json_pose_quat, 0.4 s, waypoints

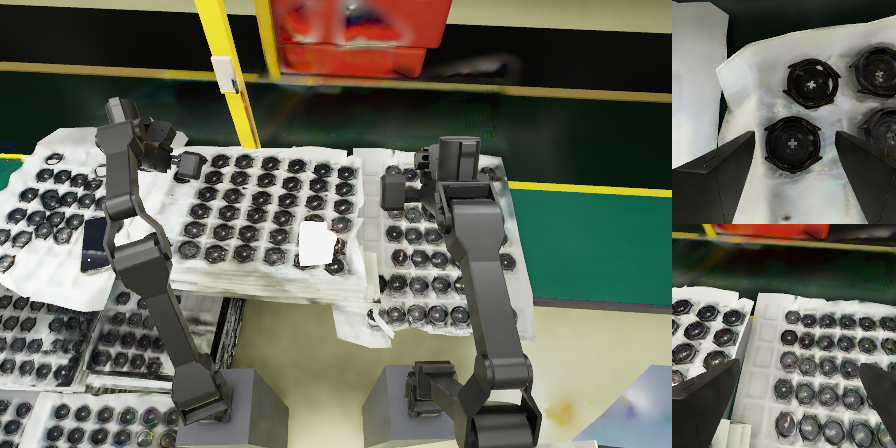R 347 -207 268, 76 2 -65, 1 -100 -2, 86. L 532 349 112, 48 -13 -87, -23 -97 2, 55. Camera -97 -23 848, 53 -2 -85, -3 -100 1
{"right": {"position": [0.347, -0.207, 0.268], "rotation": [0.011, -0.908, -0.001, -0.418], "gripper": 0.086}, "left": {"position": [0.532, 0.349, 0.112], "rotation": [0.038, 0.960, -0.111, 0.253], "gripper": 0.055}}

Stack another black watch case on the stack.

{"left": {"position": [0.532, 0.348, 0.089], "rotation": [0.037, 0.961, -0.106, 0.253]}}
